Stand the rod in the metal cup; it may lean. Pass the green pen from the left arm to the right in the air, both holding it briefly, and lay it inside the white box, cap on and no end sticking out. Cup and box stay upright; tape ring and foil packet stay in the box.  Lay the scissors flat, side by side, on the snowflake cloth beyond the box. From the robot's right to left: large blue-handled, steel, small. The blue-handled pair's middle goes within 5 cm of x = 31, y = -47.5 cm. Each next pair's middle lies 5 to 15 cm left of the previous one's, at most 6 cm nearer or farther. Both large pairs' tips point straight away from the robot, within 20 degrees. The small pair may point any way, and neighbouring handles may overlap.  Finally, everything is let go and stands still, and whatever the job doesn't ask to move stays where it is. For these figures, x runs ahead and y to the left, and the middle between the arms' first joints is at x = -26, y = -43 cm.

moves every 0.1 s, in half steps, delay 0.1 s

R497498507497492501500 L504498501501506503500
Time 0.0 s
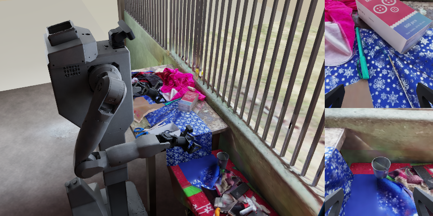C534 R549788589586538534537499407089e400776534 L501788705574560530539498408089e356775675

R495496513493486502500 L510490502502514501500
R493494523488474504494 L515486506503526503492e496470608
R493488528486468503494 L518482514504534506492e499456644
R496482531484464502491 L522476515506542507490e506440670
R496482533482462502495 L525476518507546509495e512424681
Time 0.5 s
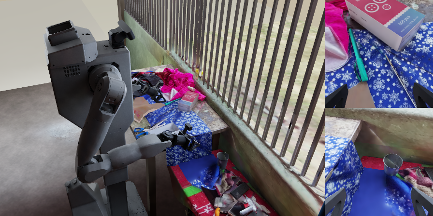C534 R546789596576545548555495417081e407776525 L503787707576563519524500403079e355770690

R493484534481462503492 L525478518507550509492e520408689
R496484531482462502494 L527476519506554511495e528392696
R498482532482462502491 L527474524506558511491e537374700
R496484531482462502495 L528472526508560512494e546360699
R497484529482464502492 L529470529508564512491e556348696
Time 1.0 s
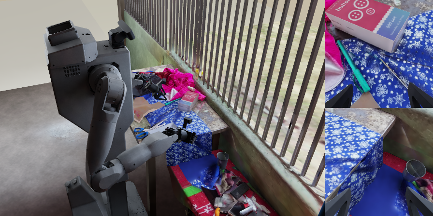C534 R542787605557554562578490438069e424774510 L506786708575566502501502400066e358759713

R499484530482464502495 L529468531507566514495e566340687
R499486530482464502492 L529468535509568514492e573338675
R502486529482464502495 L529464542509570514495e579344658
R504486527482464502491 L527462547511570515491e584356636
R504484527484464502494 L527460552511570515494e584374613
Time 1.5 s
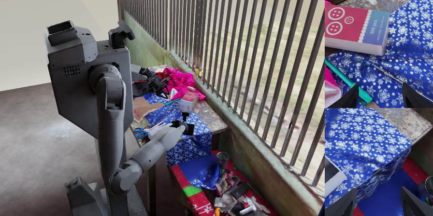C534 R537785616529565570595488472055e450769499 L511784708567571478467502406051e367742736

R508484524482466502492 L527460552512568513491e585396590
R509482525482466502495 L526462549511568515495e587416573
R503484529482464502492e619458498 L527462547511570515491e590434560
R505484530482462502494e618456506 L527460547511572515494e595448548
R503484531482458502492e618456517 L528460550511572515492e600460540
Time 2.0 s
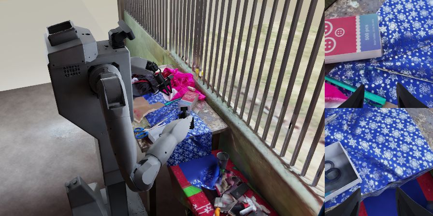C534 R533784624506574567600491502041e473762498 L514782712554575463441502419036e378731747

R504484534480456501495e618456527 L528460548511574515495e605470533
R500484537480454503492e620458539 L525462544509568514495e599478526
R499484540479452505494e619458552 L523466539509560514500e591482519
R496484542477448504492e618460560 L520468532509546510500e574488514
R495484545478446502495e614460571 L517472522506532507500e555492509
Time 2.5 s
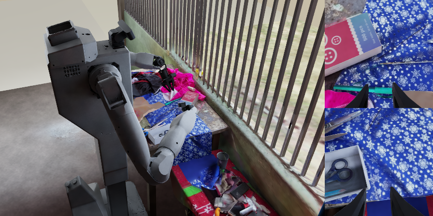C534 R530784631488580559596495526030e489757503 L516779717538580453422500438029e387728750

R493484549481444493500e603464571 L515478510503518503500e535494505
R491482555485444483500e592470573 L514482501501506498500
R489484556489444478500e580474570 L507490494
R489484554492446476500e567478565 L498500488
R491486550495452474500e554480558 L500498489
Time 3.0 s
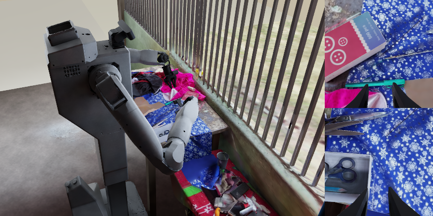C534 R525784640475588541577493563026e505752515 L519776721531582452416500446029e393727751

R493486545498460478500 L500498489
R492490538499466480500 L499498491
R491496533497466481500 L500498494
R486498535497466481500
R485494537497466480500
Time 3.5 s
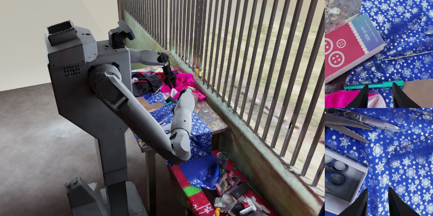C534 R520785650478593530550484585026e514749527 L519776720531582451416500446029e393727751

R486494535499466480500
R486496535498464482500e535474542
R486498535497464481500e537470543
R492494536497466480500
R493490538499466480500
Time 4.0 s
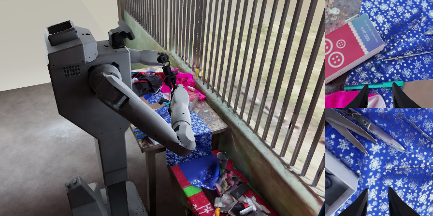C534 R514786658485596522518480596026e520745538 L519776720531581451416500446029e393727751

R488496536497466481500
R484502535497466481500e528472550
R483498538498466482500e529468550
R491492539499464480500
R495488541500466478500
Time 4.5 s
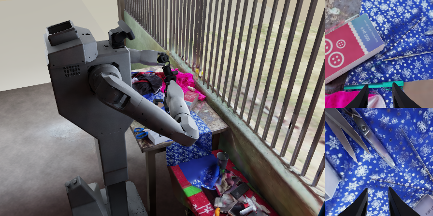C534 R508788666493598517484482597026e525741549 L519776720531581451416500446029e393727751

R487494538497466480500
R482500536497466481500e520470553
R483500536497464481500e521466556
R491492539497464480500
R491490544499466480500
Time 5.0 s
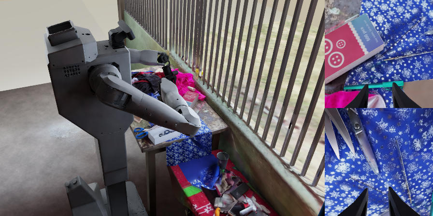C534 R503789674504599514453490587026e529736561 L519776720531581451416500446029e393727751

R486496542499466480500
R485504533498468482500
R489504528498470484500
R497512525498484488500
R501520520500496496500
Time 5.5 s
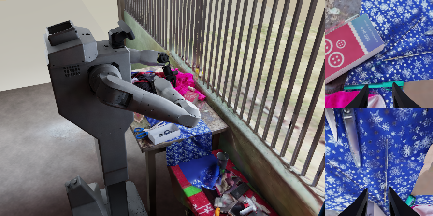C534 R499791681514598514431500572026e529734571 L519776720531581451416500446029e393727751

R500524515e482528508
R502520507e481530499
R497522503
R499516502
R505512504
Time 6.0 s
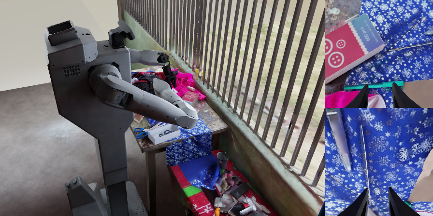C534 R498796683514598514431499573026e526738573 L519776720531581451416500446029e393727751

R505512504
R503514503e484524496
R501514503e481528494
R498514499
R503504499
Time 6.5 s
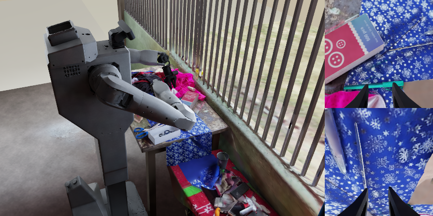C534 R497800684514598514431499572026e524741574 L519776720531581451416500446029e393727751

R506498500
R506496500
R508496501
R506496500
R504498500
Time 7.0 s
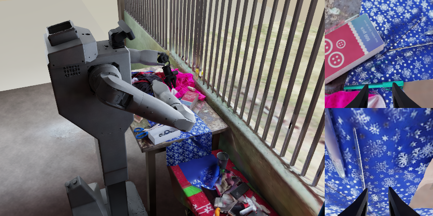C534 R497800684514598514431499573026e523742573 L519776720531581451416500446029e393727751

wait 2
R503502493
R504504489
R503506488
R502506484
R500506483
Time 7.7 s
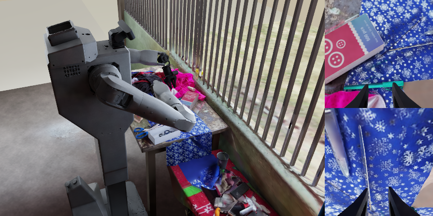C534 R499800683515598514432500573026e523742572 L519776720531581451416500446029e393727751

R500506485e493514480
R501506486e493516480
R495510481
R496510483
R500508483
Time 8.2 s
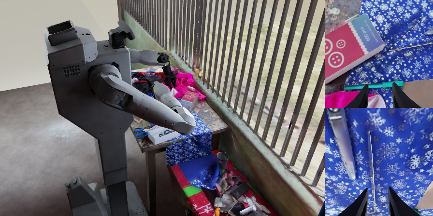C534 R500801680515598515432500573026e523743569 L519776720531581451416500446029e393727751

R500508483
R496508483
R495514485
R494518487
R496516490e488516487
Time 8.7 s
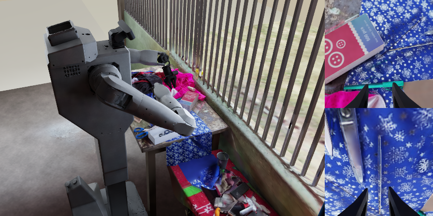C534 R501802678515598515432500573026e523744566 L519776720531581451416500446029e393727751

R495516491e487518489
R491520494
R495518496
R499518497
R498518499
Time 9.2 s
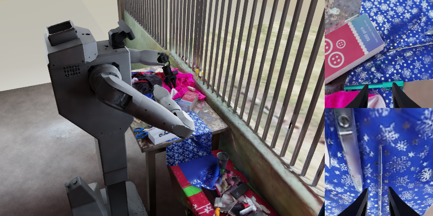C534 R500805677515598515431500573026e521746565 L519776720531581451416500446029e393727751

R494518498
R493520497e484520496
R494520498e483522495
R491522496
R492518499
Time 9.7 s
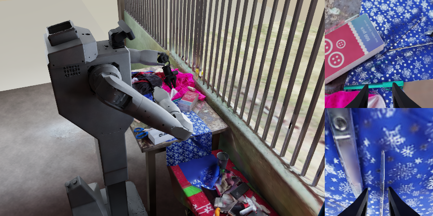C534 R501808677515598515432500573026e519748564 L519776720531581451416500446029e393727751

R496520500
R500500500
R500500500
hold
R500504500
R498506499
R498508499
R500508500500500500475
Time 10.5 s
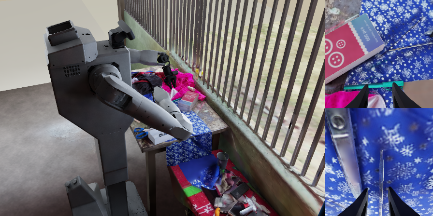C534 R501808678515598515431500573026e519749564 L519776720531581451416500446029e393727751

R500506500500500500475
R499506497500500500488
R497506497
R498506495
R497506497
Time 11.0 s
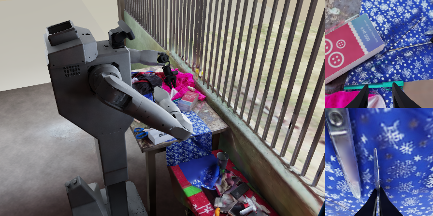C534 R501808678515598515431499573003e520748565 L519776720531581451416500446029e393727751

R497506497
R496504499
R496490499
R496476499
R498450499
R497428503
R504412506
R510410506
R507444503e528464507
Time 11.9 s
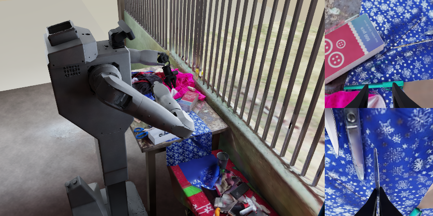C534 R500794677515598514431500572003e522745565 L519776720531581451416500446029e393727751

R504476501e518474503
R504492500
R503496499
hold
hold
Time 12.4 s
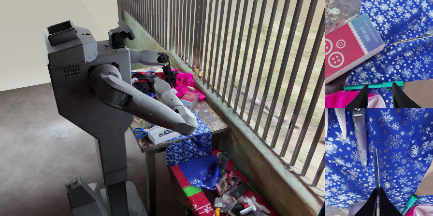C534 R501791678516598515431500572003e525741566 L519776720531581451416500446029e393727751

hold
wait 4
R507490494503506503498 L501502503504506500500
R515480489505512509498 L502502505507512498500
R532466478509520514498 L503504508514522497500
R544458470512526518498e522472440 L508498512517528494500
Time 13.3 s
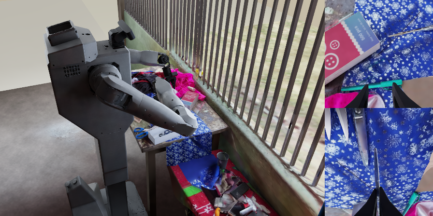C534 R503787676511598517437493577003e526740561 L517778719526584452411502455029e395727751

R547458463513530520498e522468429 L510496517520530493500
R552454460513530520498 L511496515519532495500
R558454463516530519498 L509500514521532495500
R554462461513530520498 L512500513522532494500
R550480455513530522498 L510498513520532493500
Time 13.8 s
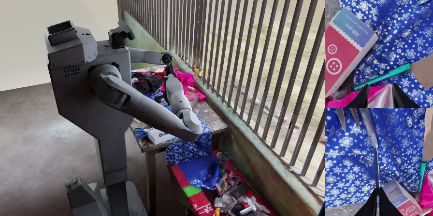C534 R515775668498595530462472588003e528736545 L519779722518591462402512483029e401726752

R548488455513530522498 L509500514519532495500
R551494452513530522498 L509500516521532495500
R558494452513530522498 L509500514521532495500
R559498450513530522498 L508500512519532495500
R559502448512530524498 L507500514519532495500
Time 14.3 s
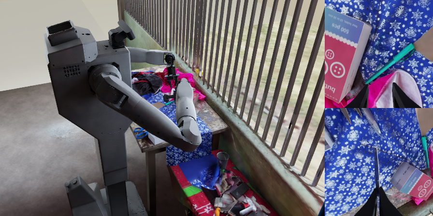C534 R525771660489590542488457589003e525736529 L520780725513595473402516512029e405725752

R562506447512530524498 L507502514521532495495
R566506449511532522498 L507500514521532495495
R563504450511532522498 L508500512519532495500
R560504451513530522498 L506500511519532495500
R560504451513530522498e469506449 L506502511521532495500
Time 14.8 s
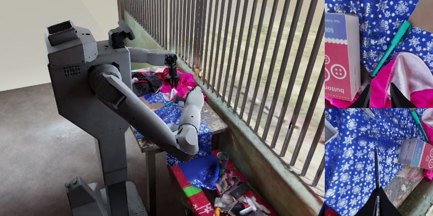C534 R540770648483580558523446581003e519735513 L521781729510599488412515544024e408725752

R562506447513530522498e467506453 L507502509521532495500
R559506450512530524498 L509500510519532495500
R557508449512530524498 L507500509519532495500
R560506451513532522498 L507502509519532495500
R563502450513532522498 L505504509519532495500
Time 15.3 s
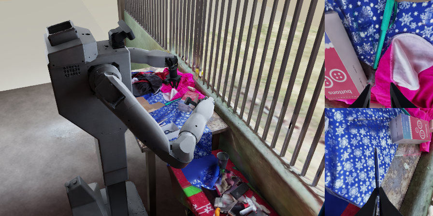C534 R554768638485568571553445564003e513735503 L523782732513599503429507570024e409724752

R561504449513530522498 L504504506519530497500
R561504449513530522498 L502504505519528497500
R560504451512530524498 L506522502510516497500
R560504451512530524498 L507540498503506499500
R562502452513530522498 L506548496
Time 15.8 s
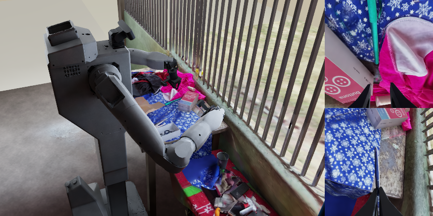C534 R569767627492557582578452541003e508734496 L525785732518598512443501582024e410725752

R561502449513530522498e476510484 L502554490e509510493
R558508452513530522498e477514487 L500534489e507500498
R554516455513530522498 L502508501
R544530459512528524498 L510488508
R543532461512530524498 L509488510
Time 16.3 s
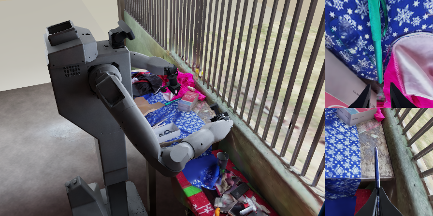C534 R582767617503546589593466514003e503736492 L524793730516598511444500583024e411727751

R542540465515532523498 L502498507
R537548472515530523498 L499502504
R527564476512528524498
R519566486513526522498
R507550494509516516498 Le502488505
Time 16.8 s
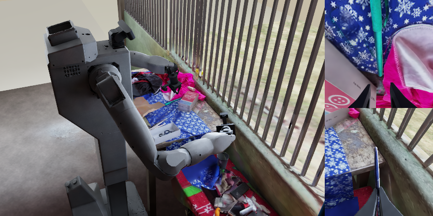C534 R592777609519537591598484486003e498741492 L525792730517598511444500583024e411726751

R507542494508514512498 Le502486505
R511532494506514511498e484528513 L501494503
R515526495507514509498 L504490506
R505530498505510509498
R501530498505508509498 L497504497
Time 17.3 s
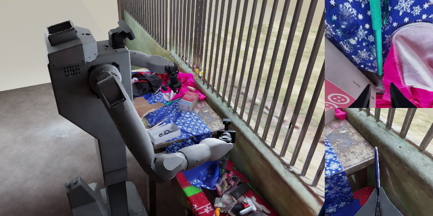C534 R594784608526534590597493475003e495746494 L525792731517598512444500583024e411725751

R503518499502506505498 L497504497
R504516500503504503498
R506512500503506503498
R507514498505506504498
R504518500504506506498
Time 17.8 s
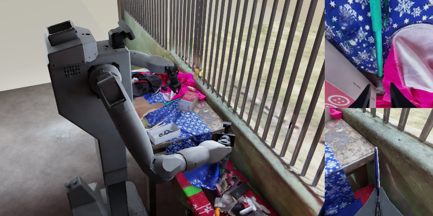C534 R595788607529533590595497470003e493748495 L525792731517598512444500583024e412725752

R503516497502506505498
R502508501 Le502488505
Le502488505
L503496503
L503496503
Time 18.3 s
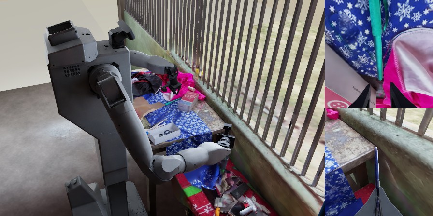C534 R595790606530533589595500468003e493749495 L525792730517598511444500583024e412724752

hold
L497504497
hold
hold
hold
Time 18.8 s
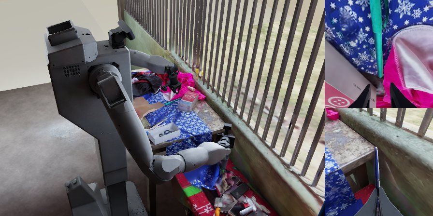C534 R595790607530533590595500468003e493749496 L525792730517598511444500583024e412724752

hold
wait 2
R498520499
R497542501
R497564501
R492578503
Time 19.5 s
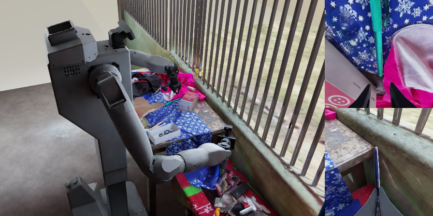C534 R597793606532532589594500467003e492751497 L525792730517598511444500583024e412723752

R491582505
R494574504
R497546503
R497538503
R499536504
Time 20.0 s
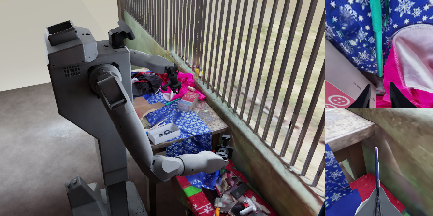C534 R595810606531533589594501467003e491756503 L525792730517598511444500583024e412723752

R501536503
R499532504
R496516505e496512516
R499512504
R499512502
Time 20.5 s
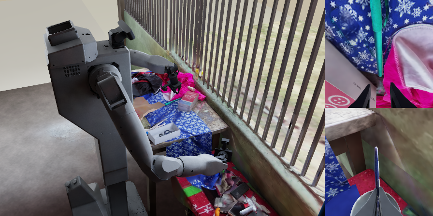C534 R596816607531532589594500467003e491759507 L525792730517598511444500583024e412723752

R497520501
R497518501
R495518502
R494516504
R497512503
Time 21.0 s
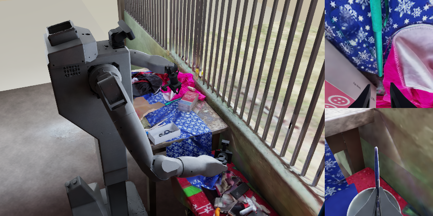C534 R595821606531533589594500467003e491760509 L525792730517598511444500583024e412723752

R499506504501498498525
R499498504501498498525
R499498504500498500520
hold
hold
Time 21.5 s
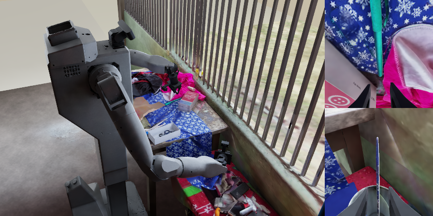C534 R595821607531532590594500467026e491761510 L525792730517598511444500583024e412723752

hold
hold
hold
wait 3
R496484483 L500518494500496500495
R490470470 L503534486500494500500
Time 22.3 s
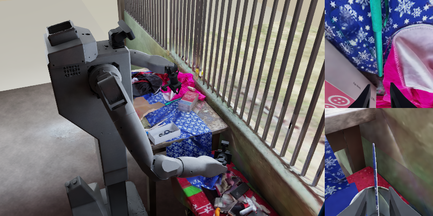C534 R595821607530532590595500468027e490760509 L525792731517598512443500582023e412724752

R484454453 L505554487
R484454438 L505568487
R476456447495496496500 L501560492
R467458463494490493500 L501544496
R458452481490478487500 L503526497
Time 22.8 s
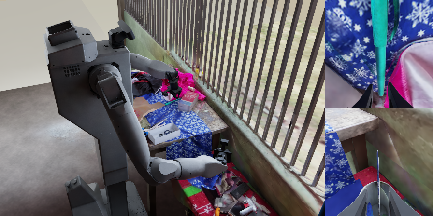C534 R590809598528533590596498471027e488753496 L525805730516598512442500581019e414728750

R452450490488472482500 L505518498
R453448494487468478500 L503516497
R449448497487468480500 L504518500
R447450503487468480500 L503512499
R448446505487468478500e503464471 L501508498
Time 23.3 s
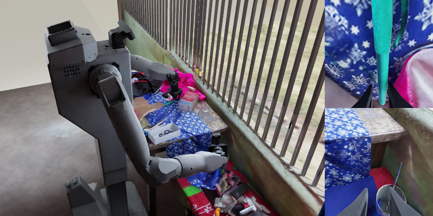C534 R577798597509540591598481499027e488744487 L527807730517598512442501581019e414729749

R451450504487468478500 L499504497500500500481
R446458506488468480500 L499504497500500500481
R443466508487468480500 L500504496500500500491
R442470509487468480500 L499504497500500500491
R440470515488466480500 L499504497500500500491
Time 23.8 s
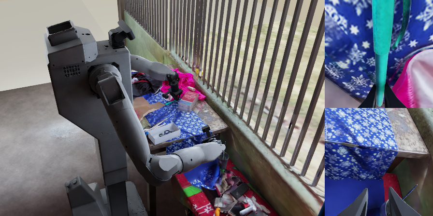C534 R563789599492551586589465529027e490736481 L527807730517598512441500581010e414729749

R440474515488468480500 L499504497
R437484518487468480500 L497484497
R432488518487466480500 L496466494
R436492520490468481500 L494440498
R442492520492472482500 L494422498
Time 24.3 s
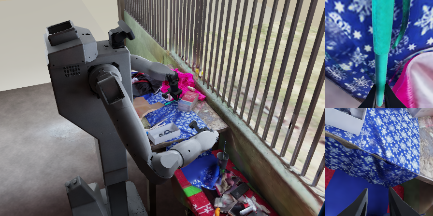C534 R547786604479563575570456556027e492733480 L525805728516598512441500581010e414728750

R458496513493480486500 L499426508
R455498515492478488500 L494424509498498495491
R450498517491476486500 L486424503494496493491
R457494517494480487500 L483438504494498493491
R448494522494476487500 L478444513491494490491
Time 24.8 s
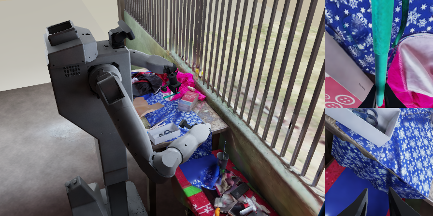C534 R536787607474571565553454571027e493733481 L522788727519598508440505580010e408721753

R439498523490470483500e502520516 L475442509485492488491
R431498528488466480500 L467436513482490484491
R424494534492466482500 L464436516484490485491
R426496529490466483500 L465452512487490490491
R431494528490468481500 L473460509490492492491
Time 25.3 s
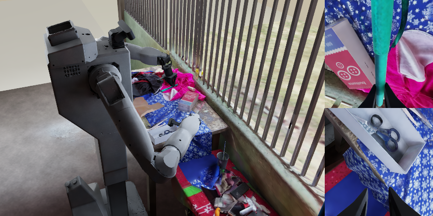C534 R520788610471583548524458587027e494737485 L517775729530595497436522573010e397713757

R432492531491466479500 L486476507496496494491
R429494532490466481500 L494486500
R429494532490466481500 L498494499
R431492533492466482500 L501496498
R429492532492466482500 L503496499
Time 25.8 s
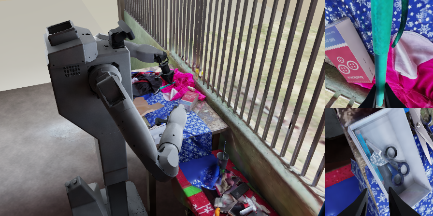C534 R504789616475592530491467594027e497743493 L515772730532595496435525572010e392709758

R430494530490466481500 L503494499
R429492532490466481500 L500496500
R430492535490466481500
R430492535492466482500
R430492535492466482500e541514575
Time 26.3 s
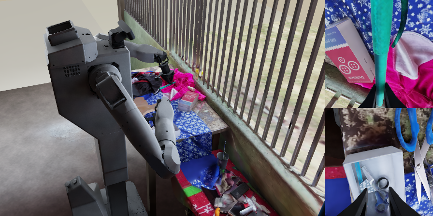C534 R487789620485598512460483590027e501751507 L515772730532595496435525572010e392709758

R428492534490466481500e552504581
R437490533487464478500e556502593
R447490537492468477500
R447496537495472485500
R457512522498486493500e529494552
